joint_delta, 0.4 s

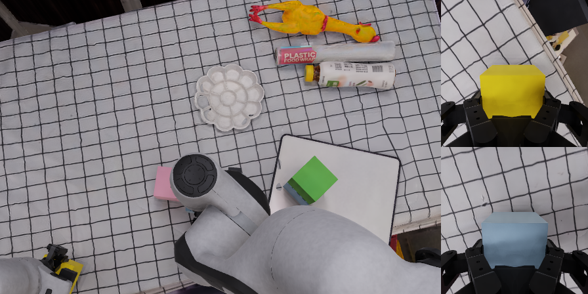R joints 8 5 26 -153 -6 157 100, 344 -7 86, 1 0 -100, -97 25 -1, 65. L joints -34 -57 86 -175 83 122 49, 237 339 76, 0 0 -100, -85 53 -1, 65. Camera 230 -26 1096, 21 -4 -98, -19 -98 0

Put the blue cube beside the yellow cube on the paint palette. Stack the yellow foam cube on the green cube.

R483411505529591388406460 L288192457498484190349460
